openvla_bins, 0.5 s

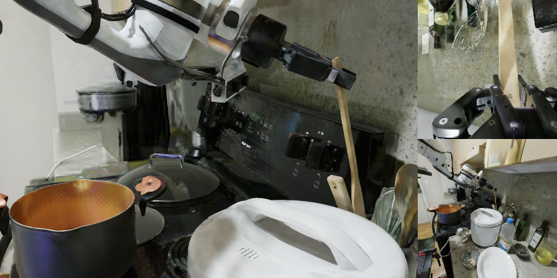R 208 -92 619, 88 45 -16, 31 -28 91, 27. Camera 494, 0 -97 -25

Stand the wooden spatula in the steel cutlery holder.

142 178 137 131 126 141 0
